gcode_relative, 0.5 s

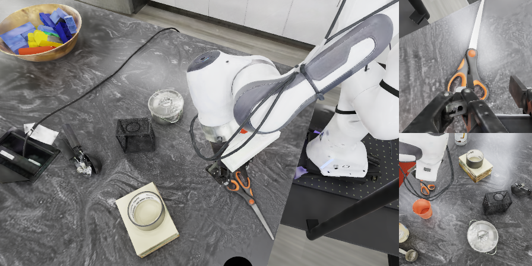R 317 297 98, -35 24 -90, 61 79 -3, 48. Camera 344 576 737, 14 -52 -84, -96 -27 0

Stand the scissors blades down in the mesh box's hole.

G91 G1 X-18.0 Y-8.8 Z-16.9 A1.8 B1.7 C-5.0 S47.6
